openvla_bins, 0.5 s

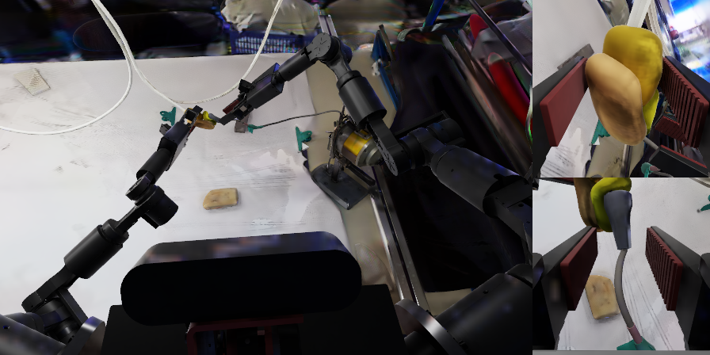R -120 -187 1035, -71 35 62, 17 -76 63, 37. L -215 -179 1034, 17 -56 81, 44 -69 -58, 55. Camera 1054, -1 -63 -78

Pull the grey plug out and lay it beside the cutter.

120 136 140 128 127 128 0 128 128 128 128 128 128 44
